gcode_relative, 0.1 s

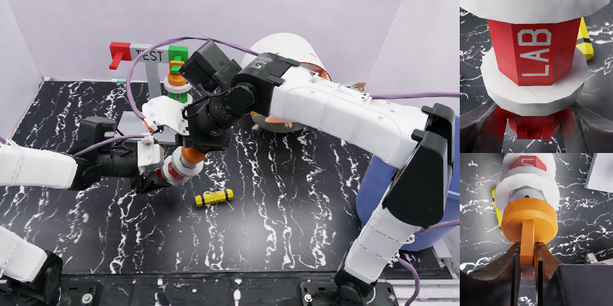R 227 11 222, 27 49 -83, 91 15 38, 9. L 266 91 86, 24 -91 -35, -93 -10 -35, 46. Camera -254 -10 708, 69 -6 -72, -2 -100 6

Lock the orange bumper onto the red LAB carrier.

T1 G91 G1 X0.0 Y-0.3 Z0.2 A0.0 B0.0 C0.0 S0.0
T2 G91 G1 X0.0 Y0.0 Z0.0 A0.0 B0.0 C0.0 S0.0
